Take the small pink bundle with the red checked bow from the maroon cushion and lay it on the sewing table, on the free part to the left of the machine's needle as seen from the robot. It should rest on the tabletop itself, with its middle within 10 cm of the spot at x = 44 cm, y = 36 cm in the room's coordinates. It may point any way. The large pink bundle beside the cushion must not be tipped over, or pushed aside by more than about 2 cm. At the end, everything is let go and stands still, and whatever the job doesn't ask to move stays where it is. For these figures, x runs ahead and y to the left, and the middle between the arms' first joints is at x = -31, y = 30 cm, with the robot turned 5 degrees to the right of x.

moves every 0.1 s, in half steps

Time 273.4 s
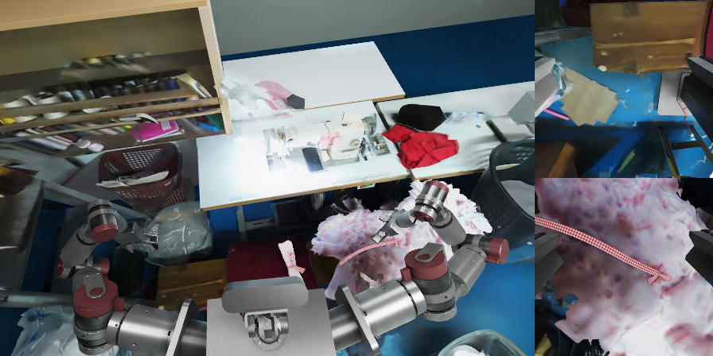C558 R597787365497596528569482570082e647742332 L365788345502600498599499511082e328740316

R492504501500502502500e496504502
R472514504495506508500e483516509
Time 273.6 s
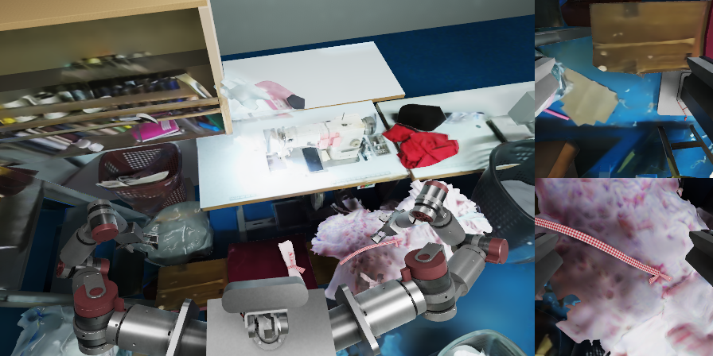C558 R596788365496596527570483569082e646743332 L365788345502600498599498511082e328740316

R443528507491512513500e464530519
R415540511488516517500e446542525
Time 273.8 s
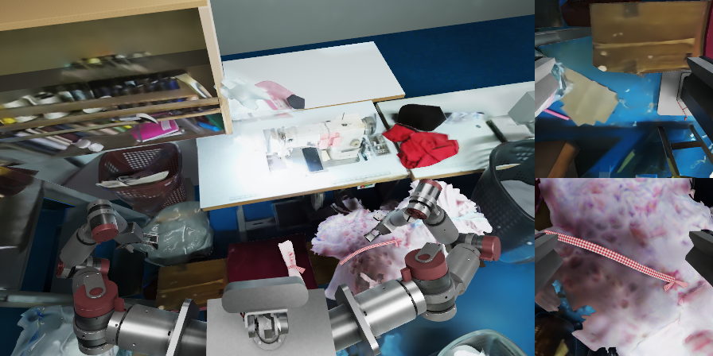C558 R590792366493597524575489565082e642746334 L365788345502600498599498511082e328740316

R391550511484520519500e427552530
R371558505482522521500e409556530
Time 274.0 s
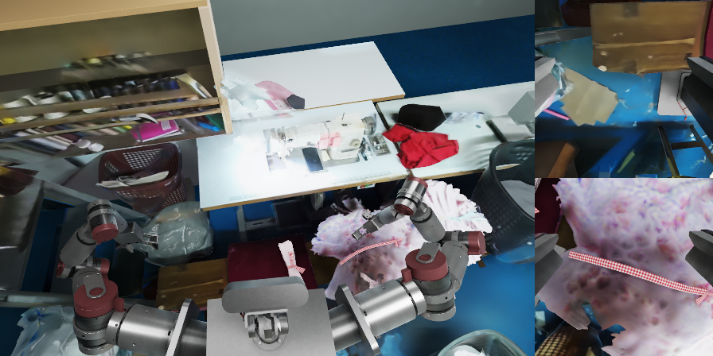C558 R578797368488597519582499558082e634752338 L365788345502600498599498511082e328740316

R357564500481522516500e395556527
R348570489481524510500e381552526
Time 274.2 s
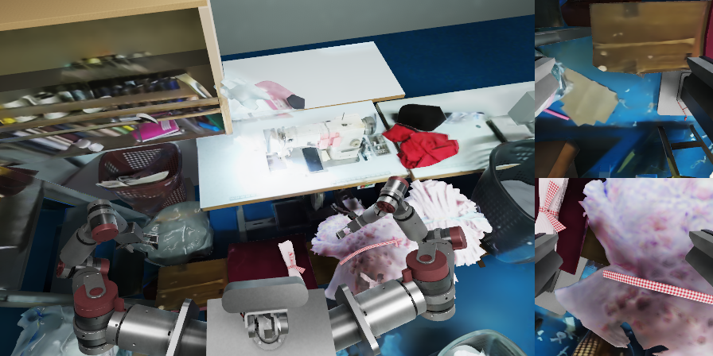C558 R568803368485598515586505551082e626756340 L365788345502600498599498511082e328740316

R343570478483522507500e372546519
R344568470488518501500e369538509
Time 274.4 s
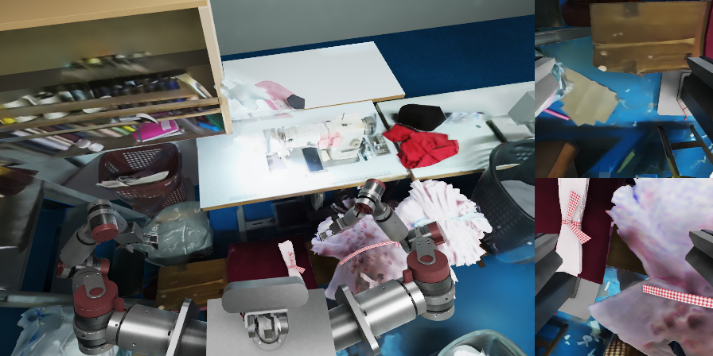C558 R552810367484598511590510542082e614761342 L365788345502600498599498511082e328740316

R351564463492516497500e365530500
R361556458499512494500e370520493
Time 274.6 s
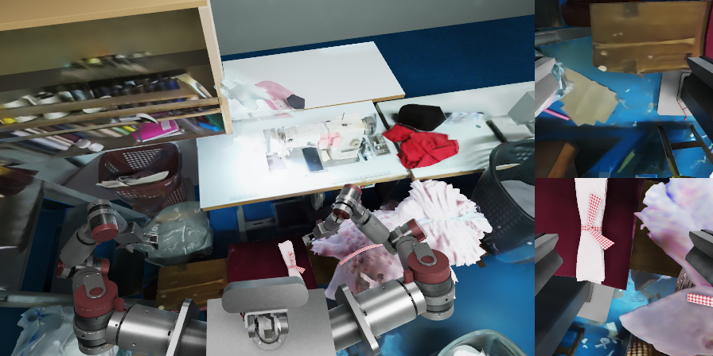C558 R533819363487599509594509533082e597765342 L365788345502600498599498511082e328740316

R372548453503508492500e377512485
R389538460509506493500e391504481
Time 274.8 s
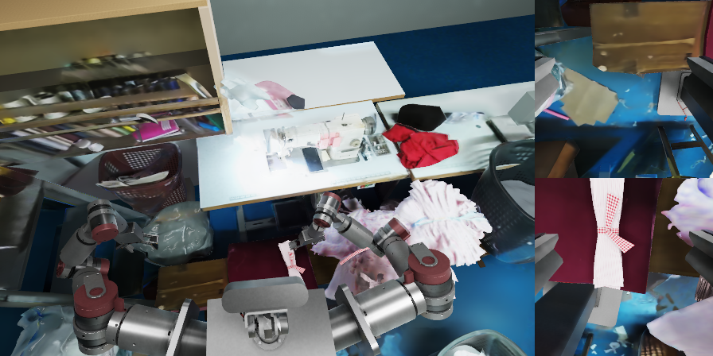C558 R524823360490599511595506529082e587766341 L365788345502600498599498511082e328740316

R405526464511504493500e408500478
R424516471512502495500e424496479
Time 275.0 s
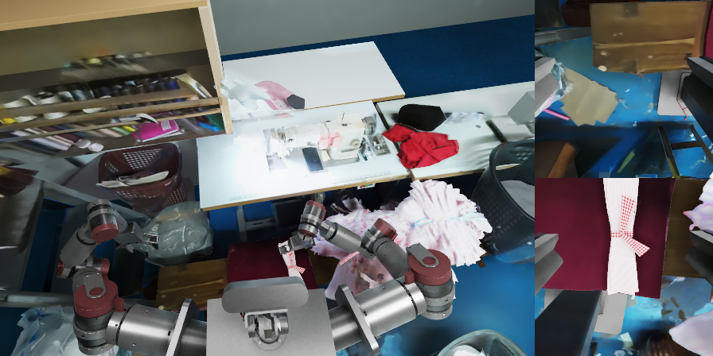C558 R515827357494599515596502527082e577766339 L365788345502600498599498511082e328740316

R444508477510502499500e447496483
R467504485e469498489
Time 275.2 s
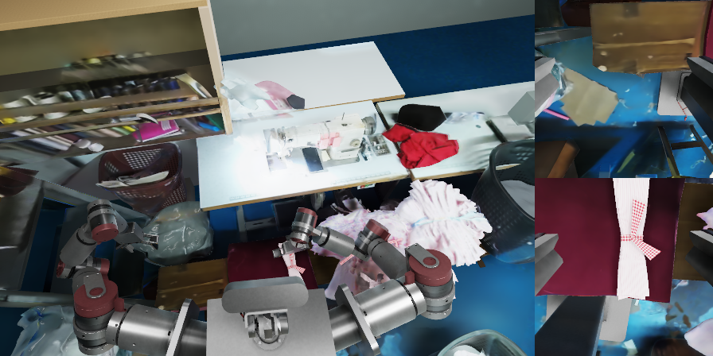C558 R508828355495598520597500525082e571765337 L365788345502600498599498511082e328740316

R487502491e486498495
R496500496
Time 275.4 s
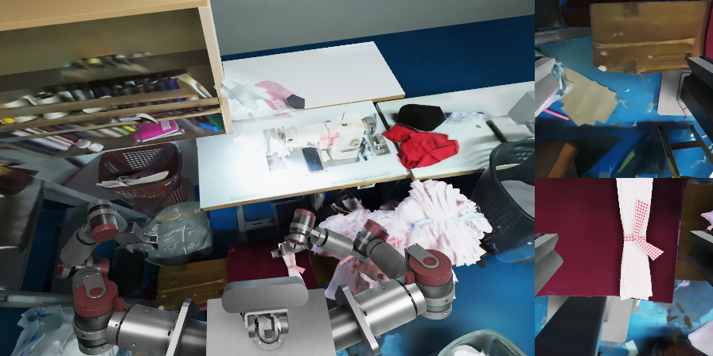C558 R507828355495598520597500525082e570765336 L365788345502600498599498511082e328740316

hold
hold
R498502496
R498502496
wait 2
R498512500e500504496
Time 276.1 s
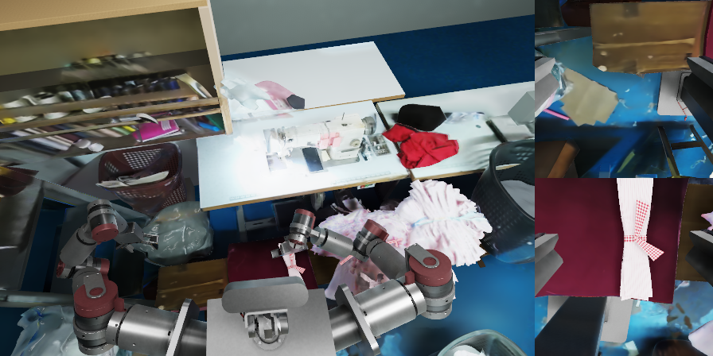C558 R507828355494598520597500525082e570765336 L365788345502600498599498511082e328740316

R496544500e506516482
R496584500498502502500e515528467
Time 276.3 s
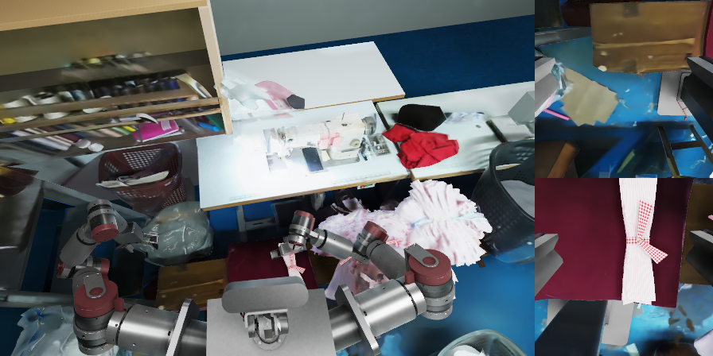C558 R505834355494598520597501525082e571767334 L365788345502600498599498511082e328740316

R502618496498504502500e524538454
R515638491e527540446
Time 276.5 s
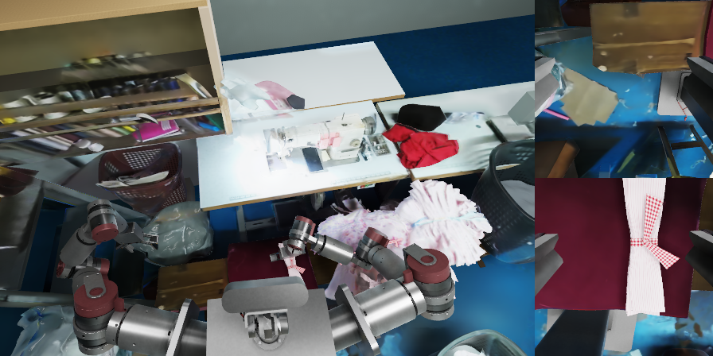C558 R505847355493598520597502525082e574771329 L365788345502600498599498511082e328740316

R527642484e529538442
R536632481500500498500e527534444
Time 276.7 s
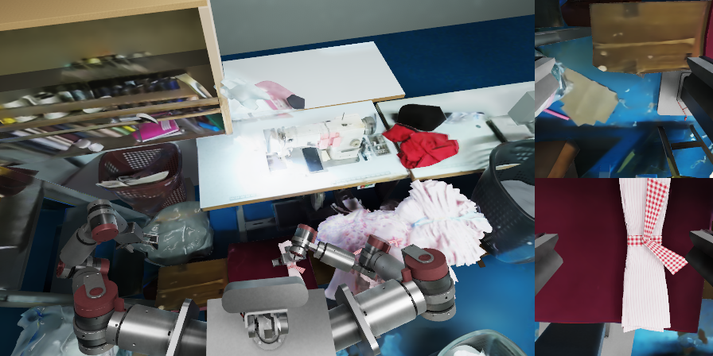C558 R508861354493598520597502524082e577775323 L365788345502600498599498511082e328740316

R538606477500498496500e520524454
R524564482e513514471
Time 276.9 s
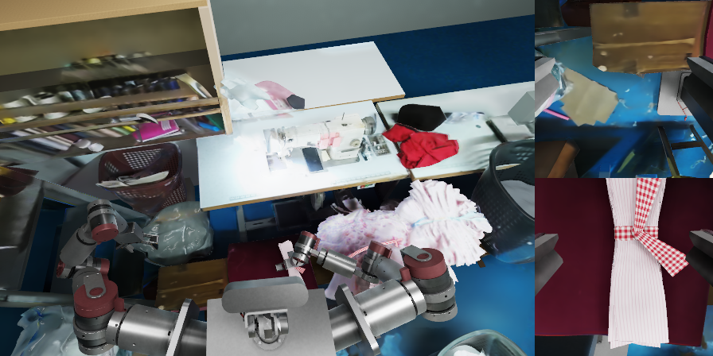C558 R511870353494598520597501525082e578777320 L365788345502600498599498511082e328740316

R513524491e505506488
R504506496
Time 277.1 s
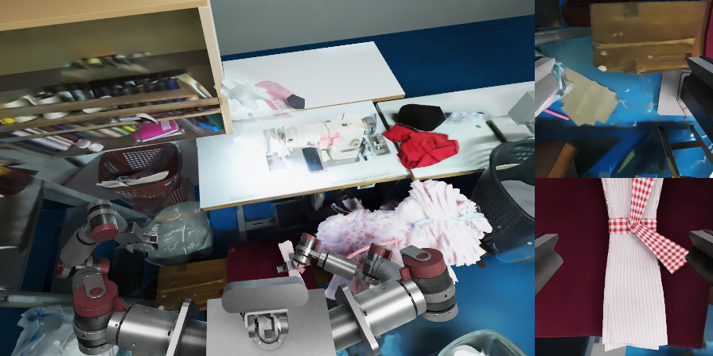C558 R513873351494598520597500525082e579778318 L365788345502600498599498511082e328740316

hold
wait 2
R502510504500498498494
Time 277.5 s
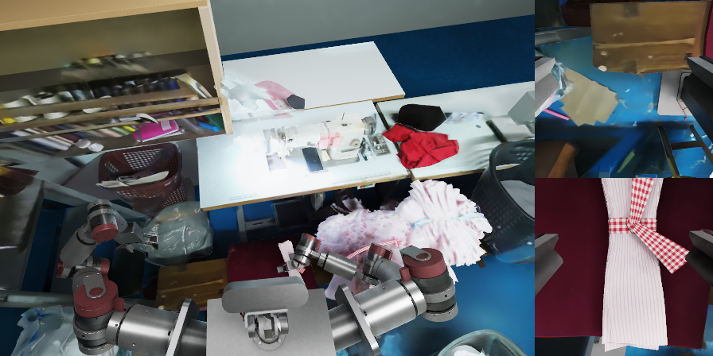C558 R513874351495598520597500526081e579778318 L365788345502600498599498511082e328740316

R505522508500498498494
R503524510
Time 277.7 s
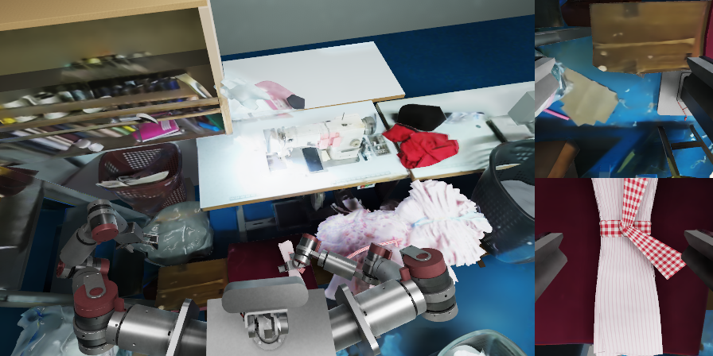C558 R514876353495598520597499526077e579778318 L365788345502600498599498511082e328740316

R505524510
R505524510
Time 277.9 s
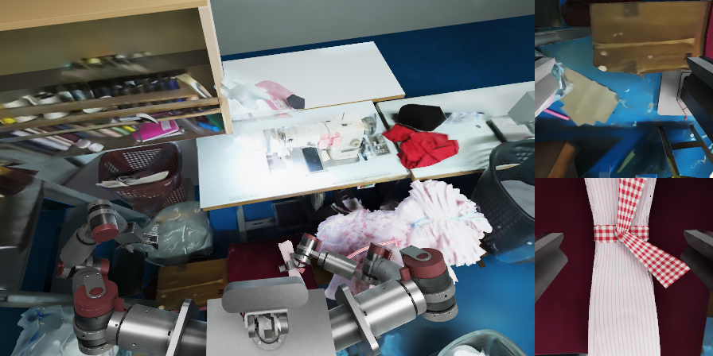C558 R515879354496598520597499526077e579778318 L365788345502600498599498511082e328740316

R501524510502500500494
R497524510502500500494
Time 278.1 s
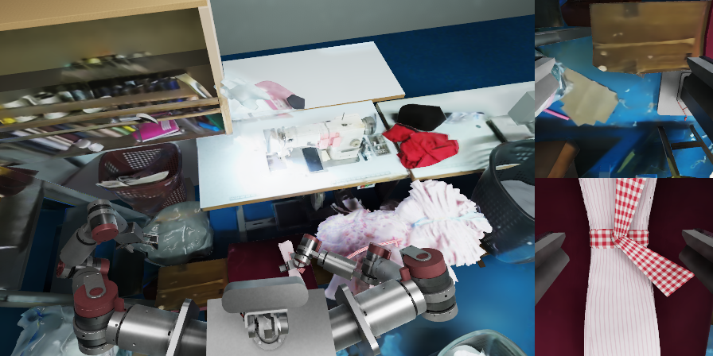C558 R515882355495598521597499526074e578778318 L365788345502600498599498511082e328740316

R495524508
R495522508
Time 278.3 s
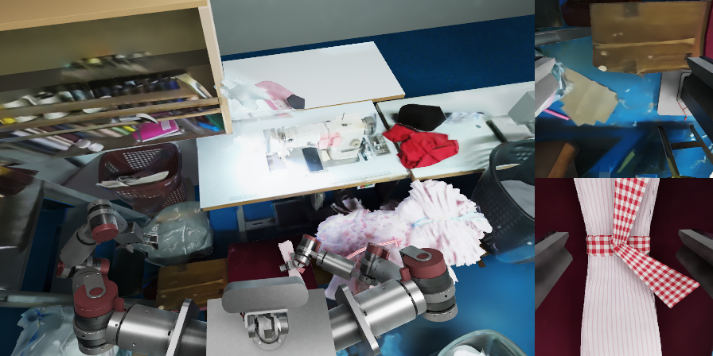C558 R515884356496598521597499526072e577778318 L365788345502600498599498511082e328740316

R497518506
R498516504
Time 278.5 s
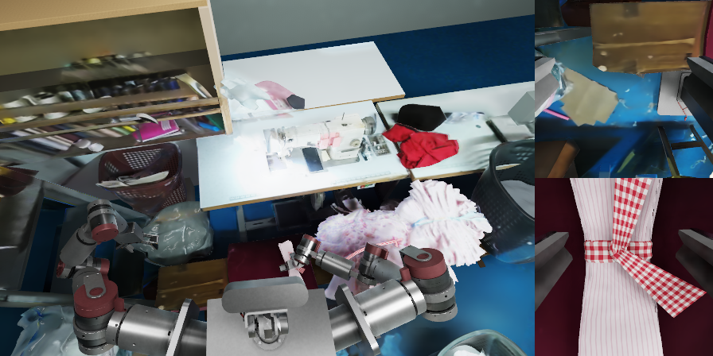C558 R515886357496598521597499526072e576777318 L365788345502600498599498511082e328740316

R498516504
R498508502500500500460
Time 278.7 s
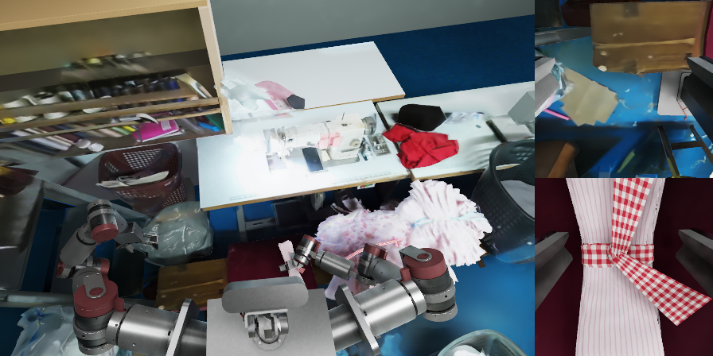C558 R515888357496598521597499526072e575777318 L365788345502600498599498511082e328740316

R498502500500500500460
R498500500500500500460
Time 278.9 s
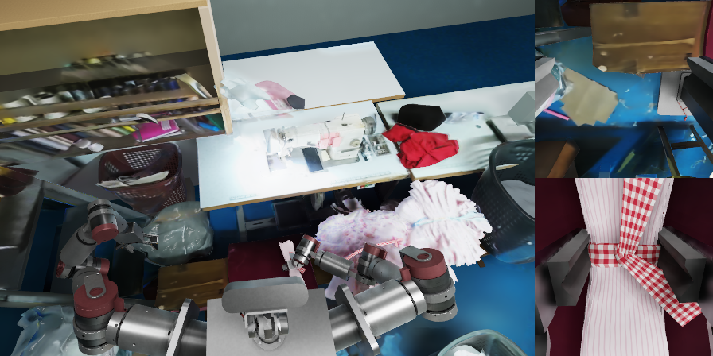C558 R514888357496598521597499526041e574777318 L365788345502600498599498511082e328740316

R498500500500500500460
R500500500500500500462
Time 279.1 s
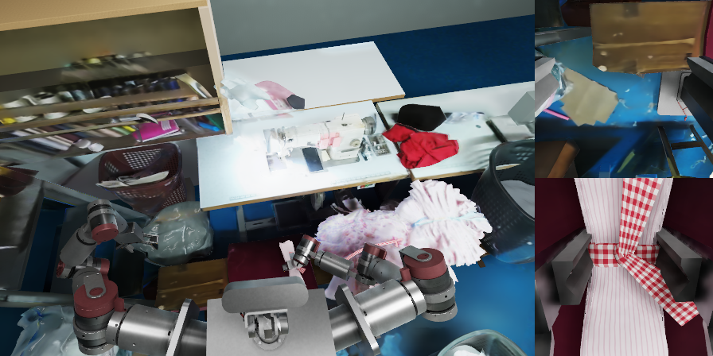C558 R514888357496598521597499526039e574777318 L365788345502600498599498511082e328740316

R500500500500500500462
R500500500500500500462
R500488500
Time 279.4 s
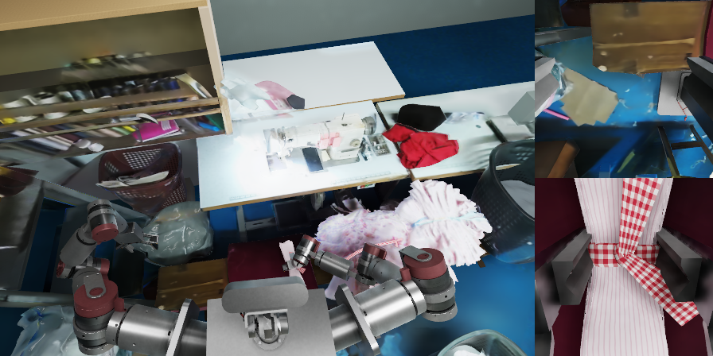C558 R514887357495598521596499526039e574777318 L365788345502600498599498511082e328740316

R500476500
R498472500
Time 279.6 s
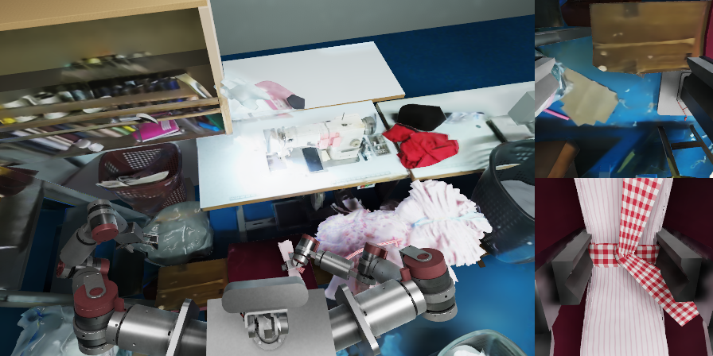C558 R513884356495598521596499527039e575777318 L365788345502600498599498511082e328740316

R502472502
R502472502
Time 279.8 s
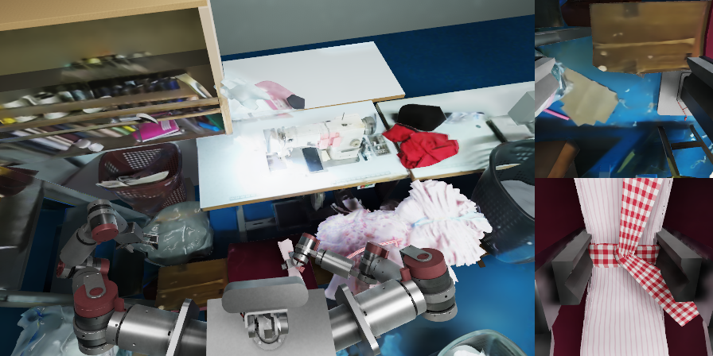C558 R513882356495598521596499527039e576777319 L365788345502600498599498511082e328740316

R502482502
R500494500
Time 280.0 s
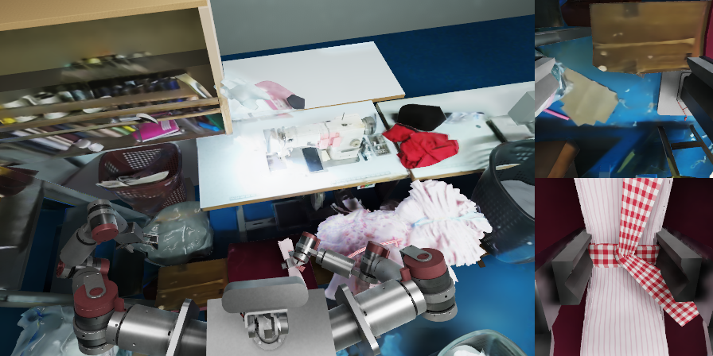C558 R513880357495598521596499527039e577777319 L365788345502600498599498511082e328740316

R500498500
hold
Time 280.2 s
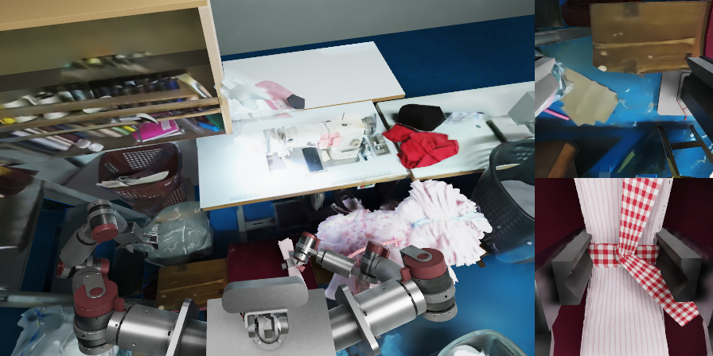C558 R513880357495598521596499527039e577777319 L365788345502600498599498511082e328740316

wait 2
R496496502500498500490e500498502
R481484506500492502490e494496505
R463468513502482502490e487492509
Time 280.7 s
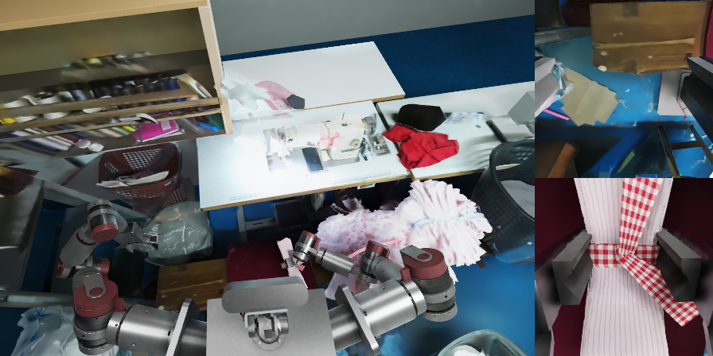C558 R512878358494598521595499531039e576777320 L365788345502600498599498511082e328740316

R446454515502476502490e479488514
R430438518504468504490e472484518
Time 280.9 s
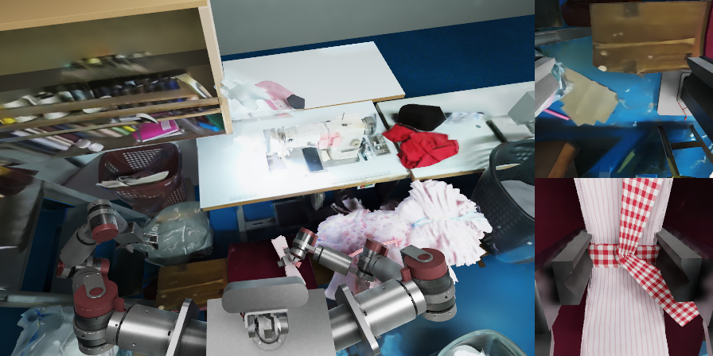C558 R506873359491597521591499541039e574775322 L365788345502600498599498511082e328740316

R418424519505462506490e470482519
R412412518507458507490e464478521
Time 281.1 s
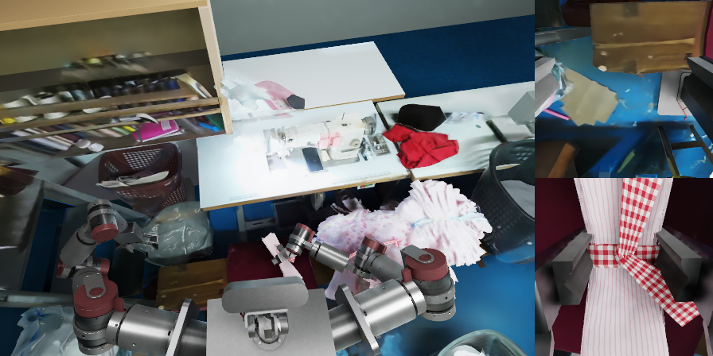C558 R497864361486597521584500555039e570773324 L365788345502600498599498511082e328740316

R406402516509454507490e460474521
R407396512511450507490e458472520
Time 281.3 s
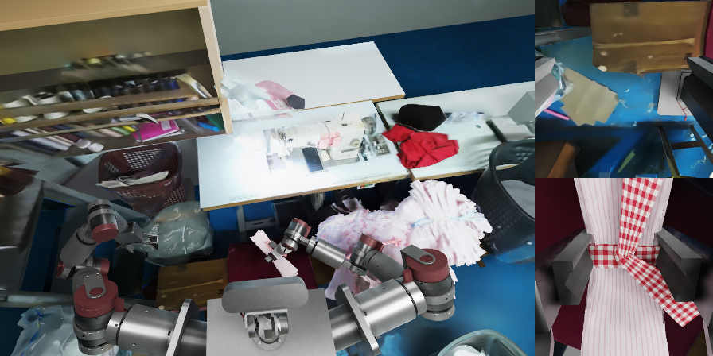C558 R487854363480596522572499570039e566771326 L365788345502600498599498511082e328740316

R407390506512448505490e458468520
R412388500514448505490e458466520
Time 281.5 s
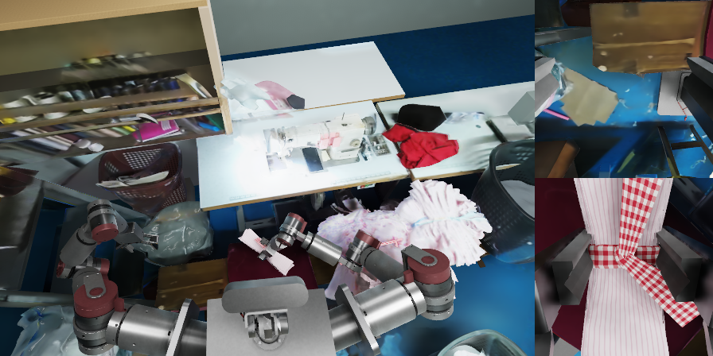C558 R478843363475594521556496583040e562767328 L365788345502600498599498511082e328740316

R418388497515448507490e462468517
R426394494516450505490e465468515
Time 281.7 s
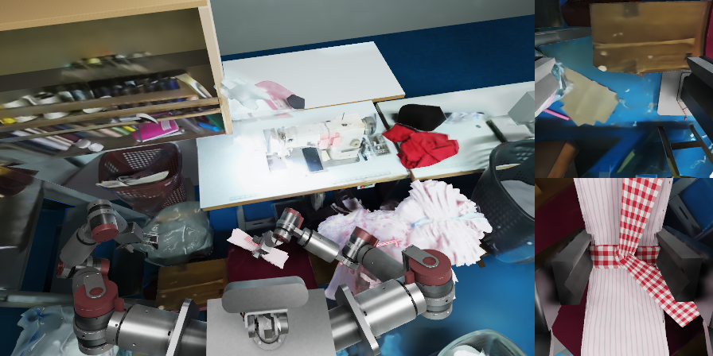C558 R470831363468593521538492592040e558764330 L365788345502600498599498511082e328740316

R435400488516454503490e465468513
R443408485516458505490e469470511
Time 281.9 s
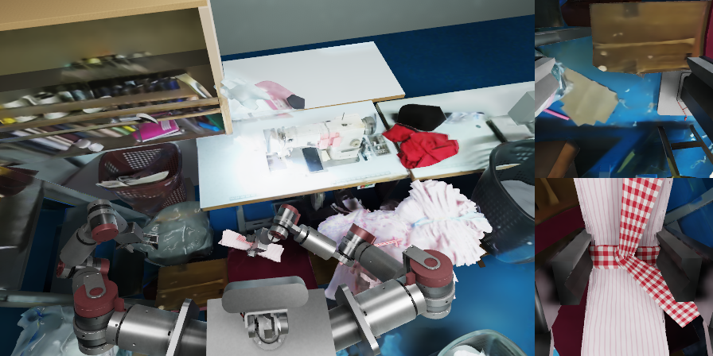C558 R463821361464591520522487597040e555761331 L365788345502600498599498511082e328740316

R453420486514464505490e475476508
R465436489512470503490e477478506
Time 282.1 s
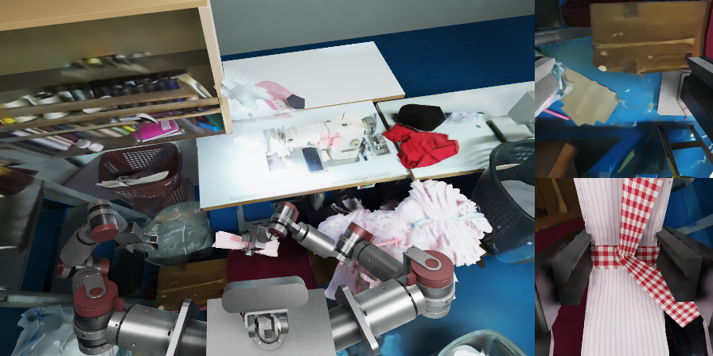C558 R459813360460589520509482598040e552758332 L365788345502600498599498511082e328740316

R475452490510478501490e484482505
R485472493506488501490e490490503
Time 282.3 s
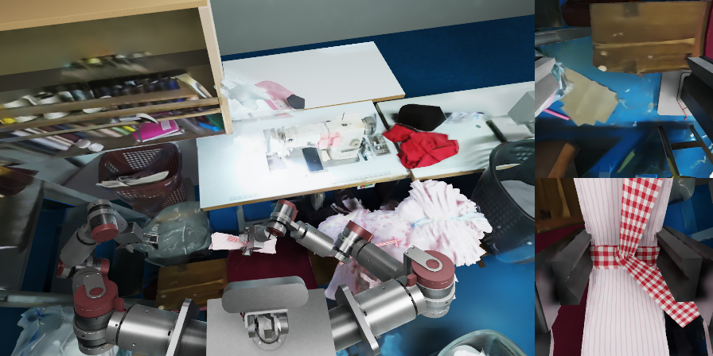C558 R457810359459589520503480598040e551757332 L365788345502600498599498511082e328740316

R492490497e496496500
hold
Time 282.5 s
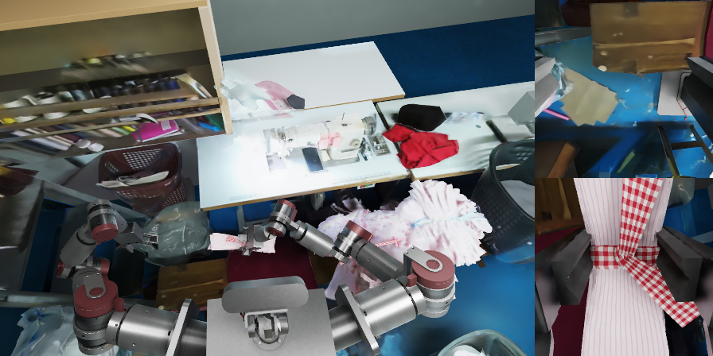C558 R456808359458589520502479598040e551756332 L365788345502600498599498511082e328740316

hold
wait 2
L504502502500502500500e502500500
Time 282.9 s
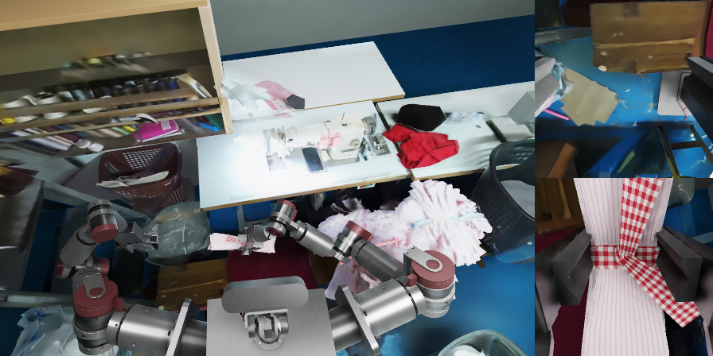C558 R456808359458589520501479598040e550756332 L365788345502600498599499511082e328740316

L513504507502510498500e504502502
L529508513505520494500e506504505
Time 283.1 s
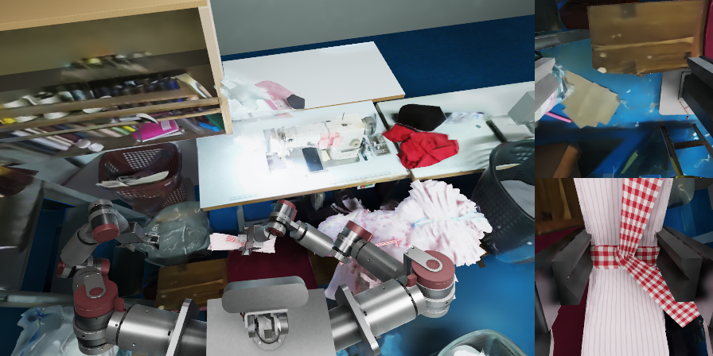C558 R456808359458589520501479598040e550756332 L367788346503600499600497506082e329740316

L545512518507528493500e509506507
L556514523509534493500e515506509
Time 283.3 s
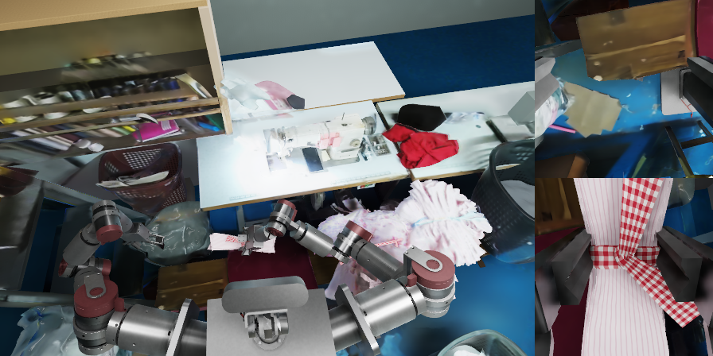C558 R456808359458589520501479598040e550756332 L373789349506600502600494494082e330741317

L568516526511542491500e517508512
L580518527513548489500e519510512
